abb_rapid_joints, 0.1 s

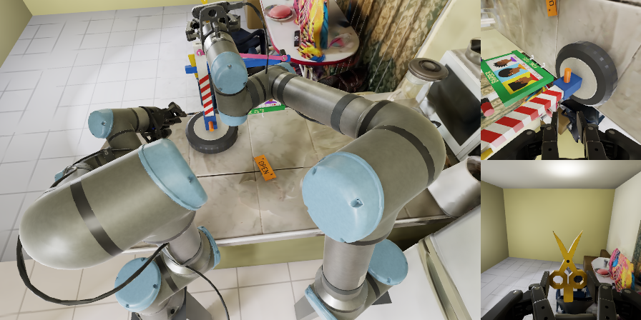R joints 118 -75 95 -193 -109 -1, 628 85 525, 99 14 -8, 15 -99 5, 55. L joints -61 -86 -134 -26 41 -185, 540 220 219, 57 -53 -63, -12 70 -70, 29. Camera -155 49 945, 56 -3 -83, -9 -100 -3
T_ROB_R: MoveAbsJ [118.4,-75.0,95.1,-193.5,-109.4,-1.0], vmax, fine, tool0;
T_ROB_R: g_MoveTo 55.4;
T_ROB_L: MoveAbsJ [-61.4,-86.4,-133.9,-25.8,41.3,-184.7], vmax, fine, tool0;
T_ROB_L: g_MoveTo 29.4;

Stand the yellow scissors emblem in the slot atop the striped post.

T_ROB_R: MoveAbsJ [123.3,-68.7,91.8,-200.8,-117.5,0.5], vmax, fine, tool0;
T_ROB_R: g_MoveTo 15.6;
T_ROB_L: g_MoveTo 29.1;
